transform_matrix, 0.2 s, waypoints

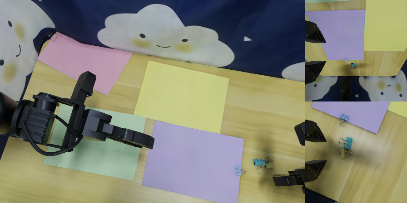R 236 -335 87, -1 0 -100, 39 -92 0, 39. L 244 68 194, -2 -77 -63, -2 -63 77, 38. Camera 174 33 793, 29 6 -96, 19 -98 0
right matrix: 0.922 0.387 -0.012 0.236 0.387 -0.922 -0.004 -0.335 -0.013 -0.001 -1.000 0.087; gripper: 0.039
left matrix: 1.000 -0.024 -0.020 0.244 -0.030 -0.632 -0.774 0.068 0.006 0.774 -0.633 0.194; gripper: 0.038

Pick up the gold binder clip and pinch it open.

right matrix: 0.916 0.402 -0.004 0.242 0.402 -0.916 -0.005 -0.341 -0.005 0.003 -1.000 0.086
left matrix: 1.000 -0.023 -0.019 0.244 -0.030 -0.633 -0.774 0.068 0.006 0.774 -0.633 0.194; gripper: 0.039
